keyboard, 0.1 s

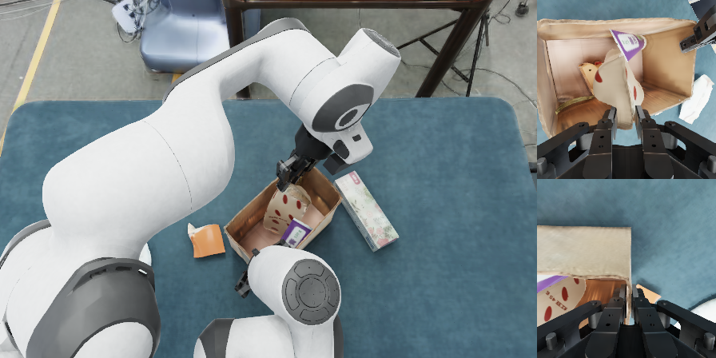R -29 738 131, -23 94 26, -70 3 -71, 5. L 36 698 293, -38 88 -29, -68 -48 -55, 20. Camera 888, -1 92 39, 100 1 0

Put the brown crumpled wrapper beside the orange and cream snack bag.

R> x5 L> d3 r3 w2 i3 q1 l3 x1
